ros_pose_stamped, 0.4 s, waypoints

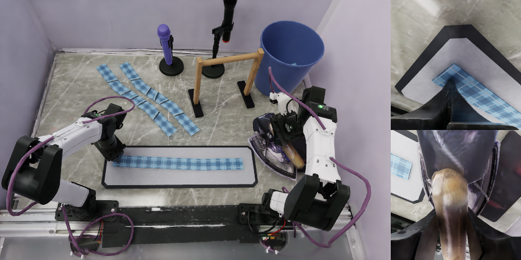R 228 -338 148, 35 22 -91, 49 -87 -2, 37. L 186 235 25, 10 12 -99, 69 -72 -2, 0. Camera -217 -6 980, 49 -4 -87, 1 -100 6
right_pose: {position: {x: 0.2284, y: -0.3377, z: 0.1480}, orientation: {x: -0.946, y: -0.244, z: -0.203, w: 0.064}}
right_gripper: {position: 0.0365}
left_pose: {position: {x: 0.1865, y: 0.2349, z: 0.0248}, orientation: {x: -0.925, y: -0.371, z: -0.071, w: 0.037}}
left_gripper: {position: 0.0000}

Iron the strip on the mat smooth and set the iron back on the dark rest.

right_pose: {position: {x: 0.2605, y: -0.4067, z: 0.1475}, orientation: {x: -0.977, y: -0.062, z: -0.203, w: 0.024}}
right_gripper: {position: 0.0000}
left_pose: {position: {x: 0.1873, y: 0.2357, z: 0.0182}, orientation: {x: -0.925, y: -0.371, z: -0.074, w: 0.029}}
